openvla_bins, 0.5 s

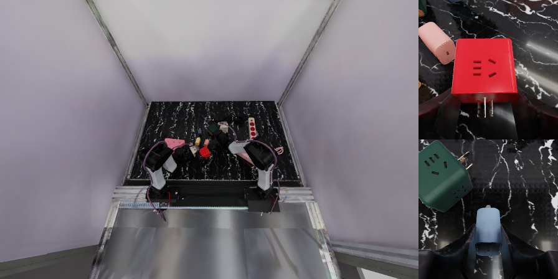R 90 -22 1085, 0 -49 87, 100 -3 -2, 27. L -50 103 1022, 84 -29 45, 50 74 -45, 60. Camera 964, -2 -50 -86

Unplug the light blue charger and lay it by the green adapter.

128 128 128 129 128 128 0 128 128 128 128 128 128 55
